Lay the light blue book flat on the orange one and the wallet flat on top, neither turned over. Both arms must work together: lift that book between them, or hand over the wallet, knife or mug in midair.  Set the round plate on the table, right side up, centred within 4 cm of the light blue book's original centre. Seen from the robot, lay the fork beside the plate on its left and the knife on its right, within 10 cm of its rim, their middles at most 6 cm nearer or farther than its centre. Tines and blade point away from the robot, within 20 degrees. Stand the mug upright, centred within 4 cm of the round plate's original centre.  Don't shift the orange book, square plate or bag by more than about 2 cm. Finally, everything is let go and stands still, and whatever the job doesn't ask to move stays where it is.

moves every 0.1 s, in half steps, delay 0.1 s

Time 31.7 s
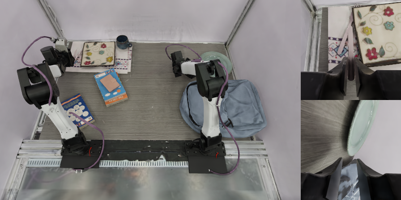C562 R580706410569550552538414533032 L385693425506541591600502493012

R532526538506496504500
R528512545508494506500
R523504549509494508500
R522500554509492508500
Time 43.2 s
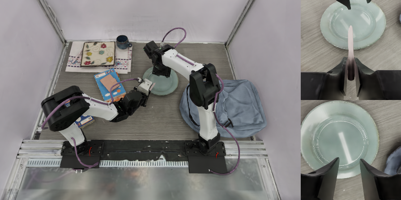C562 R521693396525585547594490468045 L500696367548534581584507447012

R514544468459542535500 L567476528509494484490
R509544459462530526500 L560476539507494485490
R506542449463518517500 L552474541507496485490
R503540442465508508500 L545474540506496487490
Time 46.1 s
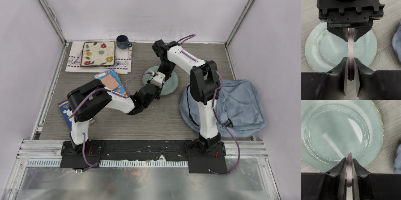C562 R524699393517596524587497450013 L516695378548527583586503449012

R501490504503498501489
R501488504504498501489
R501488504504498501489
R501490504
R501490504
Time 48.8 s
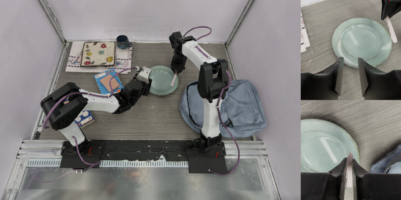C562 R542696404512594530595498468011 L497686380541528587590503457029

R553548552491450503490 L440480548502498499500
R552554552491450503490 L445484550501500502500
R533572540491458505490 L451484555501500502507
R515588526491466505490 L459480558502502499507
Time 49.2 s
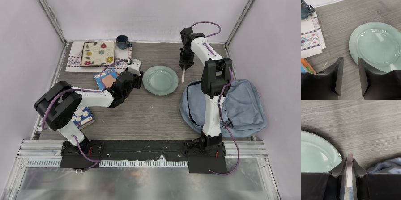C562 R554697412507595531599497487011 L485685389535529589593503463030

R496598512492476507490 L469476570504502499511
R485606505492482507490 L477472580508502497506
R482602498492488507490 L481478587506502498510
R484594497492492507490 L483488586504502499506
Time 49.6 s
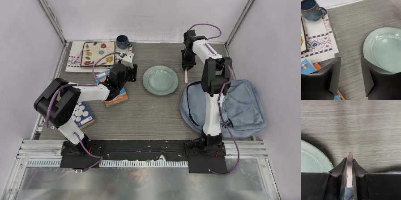C562 R557704414504595531600497496011 L477684399531529590594503467042

R485572499494494506490 L481486587504502499510
R485556499494494506490 L482482589506502498506
R484548497494496506523 L482482589506502498510
R485546493492496507523 L480484589506502500506
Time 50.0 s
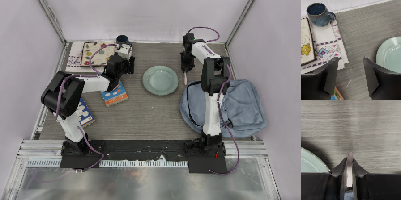C562 R557708415504595532600497498012 L471684412528529591595502470052

R486518490491496505521 L479486587504502501510
R486488490489496506500 L477488588504502501506
R486462490492494507500 L477488588504502501510
R485440494496494506500 L477488588504500501506
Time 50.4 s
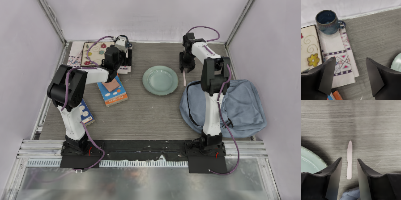C562 R557706415504595532600497498033 L465684426525529592596502473063

R486442490500490506500 L477490588503500501510
R487440486502488506500 L477490588503500501506
R486438490513482508508 L475490589503500501510
R485432499524480509508 L473492587503500501506
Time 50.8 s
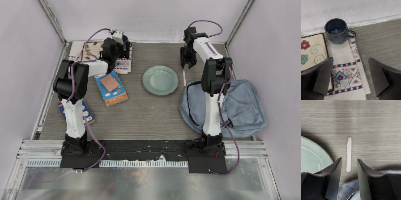C562 R557698415504594534600496500034 L460684440522528593597502477074

R484452501522482507506 L476494584502500499510
R485478505513486508500 L480496583502500499506
R485504511506490506500 L489500580503502501507
R484522508500492506500 L495502578
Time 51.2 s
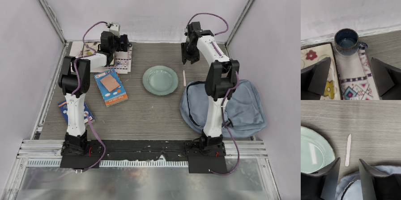C562 R557688415501590543600496505040 L455685453518528594598502480084

R485524505498494507500 L502506573501504502500
R484524503498496507500 L503508571
R486524503498496505500 L506504549
R490522501 L508504542
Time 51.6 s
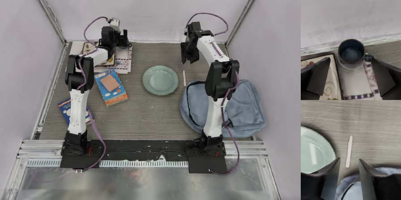C562 R556688415499590544600498507040 L453687464518528594598502481086

R494516500 L510504537
R496514501 L514500542
R497514499 L511498532
R499512498 L510502524
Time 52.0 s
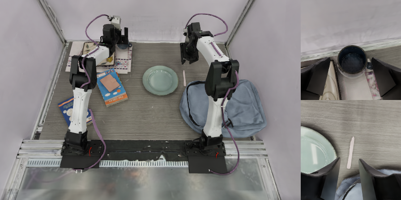C562 R555689415497590544600499508040 L454688470518528594598502481086

R499508498 L509500520
L510494524
L510494524
L510494524
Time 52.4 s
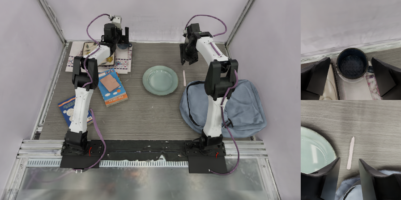C562 R555691415497590543600499508040 L455690473518529594598502481086

L510496522
L509496520
L509496514
L507494508
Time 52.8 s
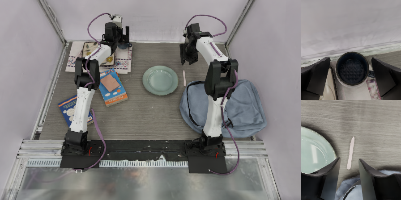C562 R555691415497590543600499508040 L455690476518529594598502481086

L506490506
L506488506
L506486506506502500500
L506486506506502500500
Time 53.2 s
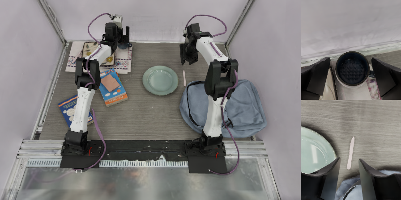C562 R555691415497590543600499508040 L455691476518530594598502481086

L506486506506502500500
L506486506
L506490504
L503492503
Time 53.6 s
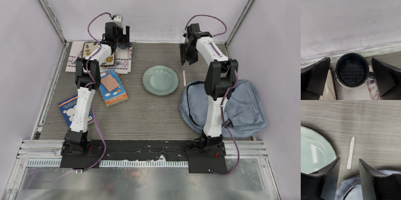C562 R555691415497590543600499508040 L456690476518529594598502480086

L503496501
L503496501
hold
hold
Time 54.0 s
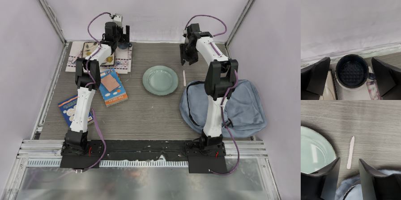C562 R555691415497590543600499508040 L456689477519528594598502480086

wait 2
L499504498
L499506498
L499504498
L499504498
L499504498
L499504498
L499506498
L501518496
L501532491
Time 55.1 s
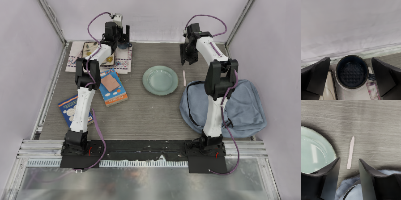C562 R555690415497590543600499508040 L456689477519527594598502480086

L501540491
L499536492
L499518498
L501512502
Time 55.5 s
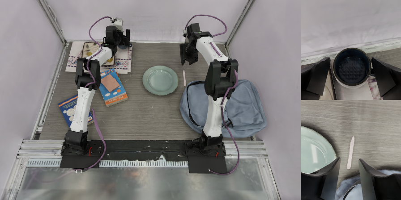C562 R555690415497590543600499508040 L456696475519529594598502480086

L501518502
L498526501
L497526499
L497526499
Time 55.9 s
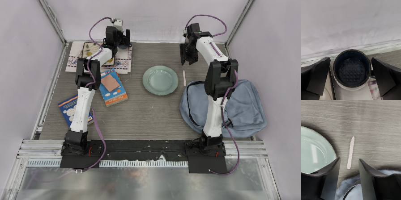C562 R555690415497590543600499508040 L456696476519526595598502480086

L499520498
L499512498
L497508499498500501476
L497508499498500501476
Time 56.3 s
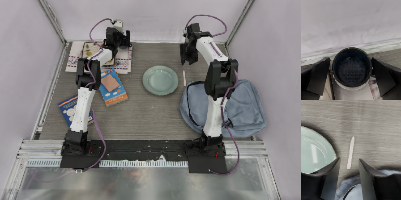C562 R555690415497590543600499508040 L456697476519527594598502480083

L497506499498500501481
L499506498498500501485
L501490497498500501485
L501474496498500501485
L502460495
L504444492
L505432490
L507418489
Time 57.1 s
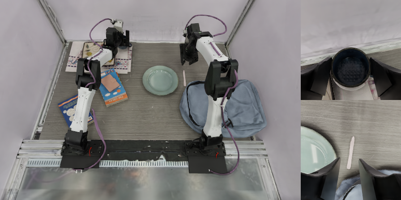C562 R555690415497590543600499508040 L456697476519527594598502480078

L508404487
L511390488
L511392490
L511392494508498497490
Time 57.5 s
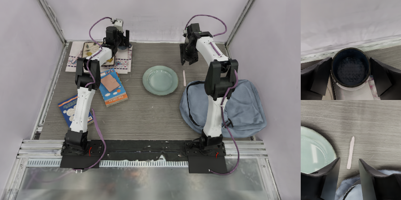C562 R555690415497590543600499508040 L456697474519532593598502479078

L509392497512498498490
L508392499514498497490
L507392502514498497490
L507392502514498497490
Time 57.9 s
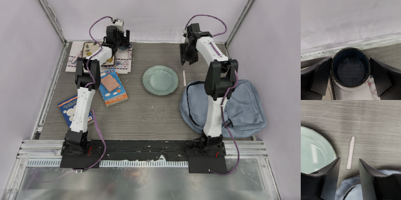C562 R555690415497590543600499508040 L456697473519535592598502479078

L508394504516498497490
L504400507518498496490
L499414511518498496490
L495446510513498495490
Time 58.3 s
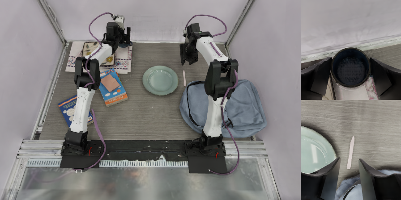C562 R555690415497590543600499508040 L458688473520533592598503478078

L494484506506498498490
L493518504
L495532504
L497532503
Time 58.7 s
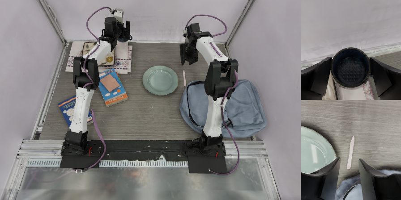C562 R555690415497590543600499508040 L458680473519527594598503479078

L499530503
L501530502
L501530502
L501528502
L500530500
L502530499
L502526499
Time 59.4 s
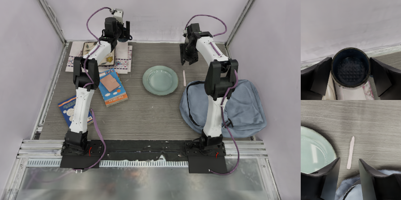C562 R555690415497590543600499508040 L458680474519527594598503479078

L501518497
L499510498
hold
hold
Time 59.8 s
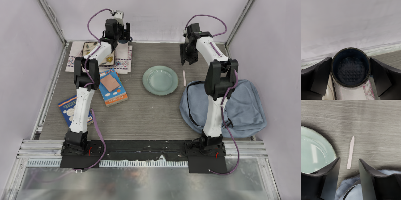C562 R555690415497590543600499508040 L458683474519528594598503479078

hold
L527502487500506500490
L555502475500510500490
L579500465500514500490
L596478459504518499490
L609450459509520497490
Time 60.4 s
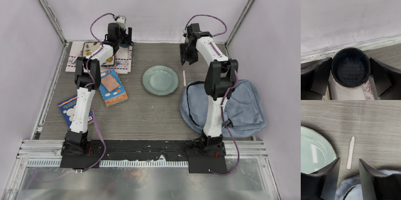C562 R555690415497590543600499508040 L463691471521533592597503476078

L605432460513520495490
L595418461515518495490
L588408461517518494490
L586404462517518494490
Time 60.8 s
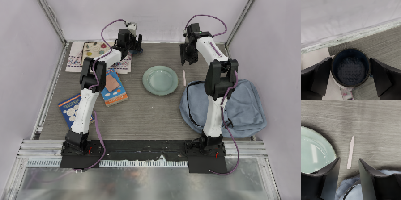C562 R555690415497590543600499508040 L478697464530536588594503467078

L590408459516518492490
L590414454516520492490
L593424449514520493490
L590428448513520494490
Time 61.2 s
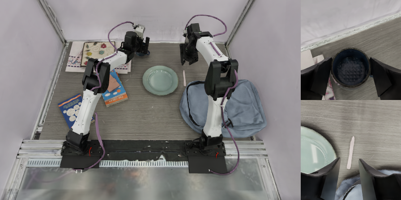C562 R555690415497590543600499508040 L490696458537534586592503460078

L591428450513520494490
L585428452514518493490
L580430456514518493490
L562442464513514494490
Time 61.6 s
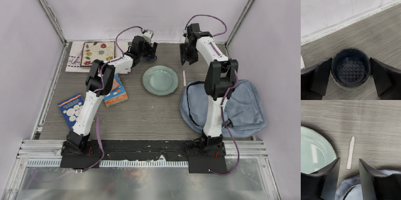C562 R555690415497590543600499508040 L503698451544534583588503453078

L547454476513512494490
L525468485511508494490
L513482494509506495490
L507490496507504496490
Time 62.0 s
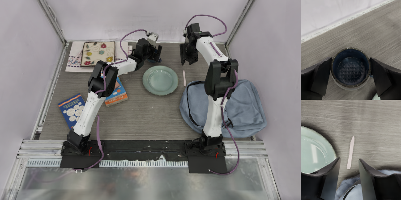C562 R555690415497590543600499508040 L509698447547531582586503449078

L507498496505504496490
L509506495504504499490
L507512496
L507510496
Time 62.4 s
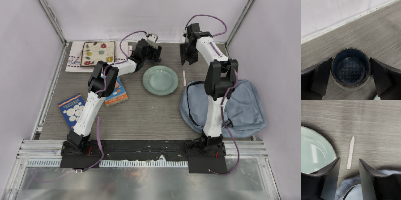C562 R555690415497590543600499508040 L509698447548528583586502450078

L507508496
L507508496500504500514
L507506496500504500510
L507506496500504500509
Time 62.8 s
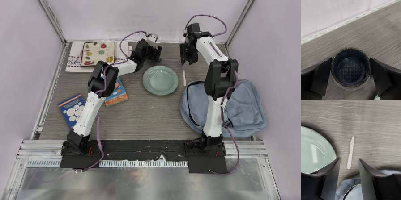C562 R555690415497590543600499508040 L509697448548527583586502450082

L506514492497504503500
R472498512506496504500 L504498488493504504500
R445498525513492508500 L504478488491504505500
R422496539519488513500 L497460486489504506500
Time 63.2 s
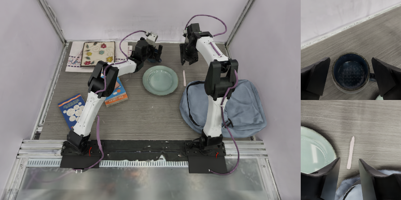C562 R555690415497590543600499508040 L510695448548523584586502450086

R404496547524484515500 L491442486489504506500
R399498551525484519500 L467430484489502506500
R402502554524486519500 L447420480491502505500
R407506555523488518500 L426432476489500506500
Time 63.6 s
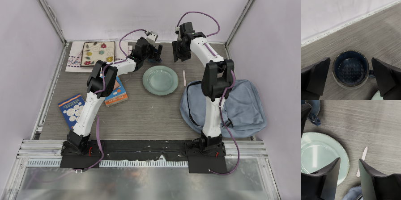C562 R542688420488585552599503517040 L509693447548527583586502449086

R407510555521488518500 L404462473484500508500
R405508556521488518500 L395494477480498511500
R405504556523488518500 L397516476477500512500
R407500555522490516500 L403524476475502515492
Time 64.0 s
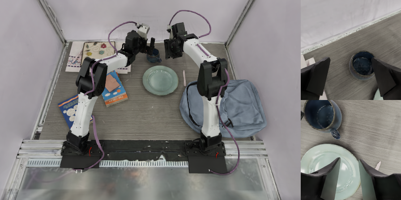C562 R530689426479579558597508524040 L496682447545527585588501453086

R408502552520490516500 L408518478477504512492
R410502552518492515500 L408510483479504513488
R412504551518492515500 L406506485480506511494
R415506548515492514500 L404508486480506511490
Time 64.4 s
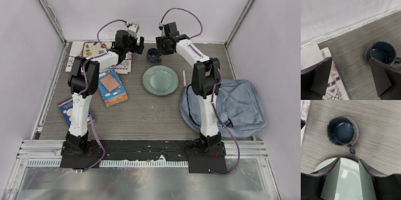C562 R517688432472572564595511530040 L481684448542533585590501456076

R414508546515492512500 L406512484480506511493
R414506544515492512500 L407516481479506512489
R414506544515492512500 L411518480479506512493
R438508530510494509500 L413516479479506512489
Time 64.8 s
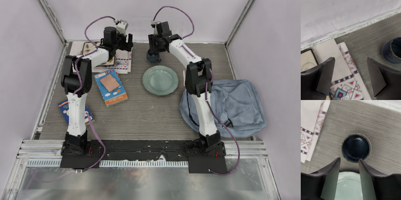C562 R506688438466566567593513535040 L465684450539537585591501458064

R462510519507496508500 L413512481478506510493
R484510510 L411506482480506509489
R491508510 L413496485482508508494
R492510507 L412486490484508508490
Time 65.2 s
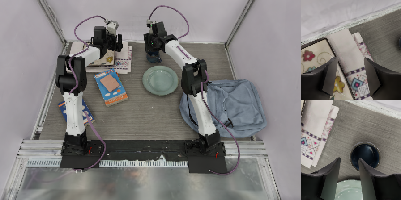C562 R500688440463563568592514537040 L450688451536544583592500460053

R492512507 L416480495486508507493
R494512506 L418488494484508508489
R497516503 L418504490481508506493
R500520500 L420522487477508506490
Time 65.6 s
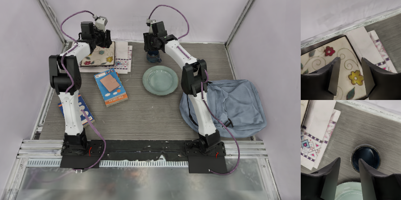C562 R499687441461561569591515538040 L435682453533545583593503462041

R501518497 L421540485474508505493
R501514496 L421558485472508505494
R501506497 L424570482472508503500
L425572479472508503500
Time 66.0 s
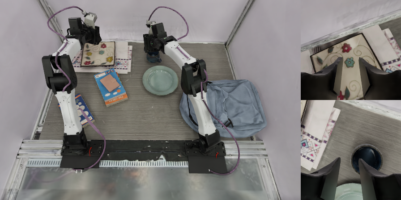C562 R499689441461561569591516538040 L421681455530547583593504464032

L428566480475508502500
L428564480477510501500
L428562482479510501500
L430564481478510499500
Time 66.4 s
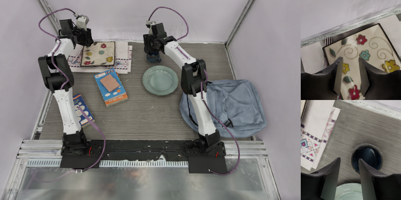C562 R499689441461562569591516538040 L407686456527552581594505465032

L430566481478510499500
L438566479478510497500
L448560478478510497500
L462556475478510497500
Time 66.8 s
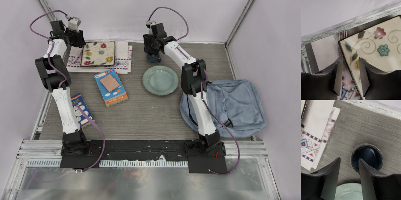C562 R499690441461562568591516538040 L393691458525554580594506467032

L485546474480510496500
L493544473481510494500
L495542474481510494500
L492540477483510493500
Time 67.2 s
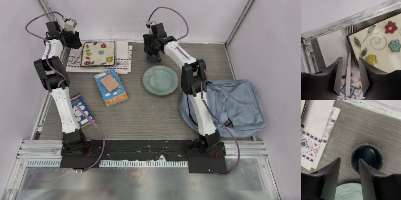C562 R499690441461562568591516538040 L387694458525556579594506467032

L490542476483510493500
L490544472481508494500
L495542472483508493500
L497540473483508493500
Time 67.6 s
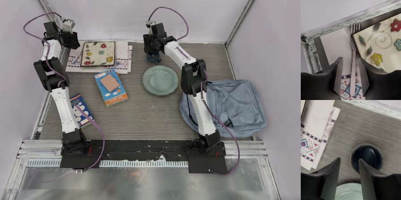C562 R499690441461562568591516538040 L384695458524557579594506467032

L498538475483510493500
L502536476483510493500
L506534475483510493500
L512536468482508491500
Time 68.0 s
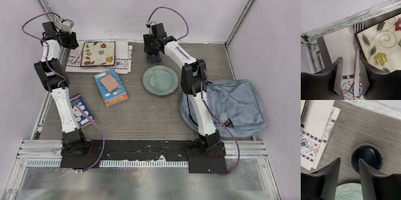C562 R499690441461562568591516538040 L381696459524557579594507466032

L516534471484508491500
L514532474484508491500
L514532472484508491500
L512530475485508493500
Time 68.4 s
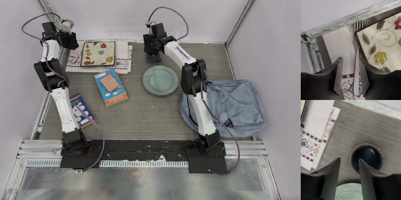C562 R499690441461562568591516538040 L382696458525558578594506465032

L509528478487506494500
L507518483490504497500
L505508490493502498500
L502502495
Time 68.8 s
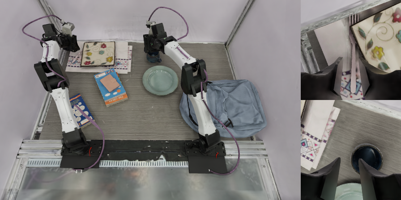C562 R499690441461562568591516538040 L383700455529561574593501462032

hold
hold
hold
hold
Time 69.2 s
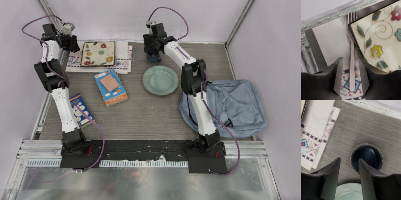C562 R499690441461562568591516538040 L383700455530562573593500462032

hold
R497522497 L501520497498500501500
R492546496 L504544492497500503500
R490558497 L505556490495500504500
R489542506505500502500 L504566488494502502500
R486520515512500504500 L501542496
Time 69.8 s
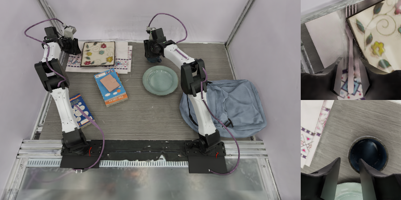C562 R500699439463566565592515537040 L384707453530564570592498462032

R486520513510498505500 L496528506506500506500
R488526508508498504500 L499536503504500505500
R491532503 L500542500
R494528500 L500528500
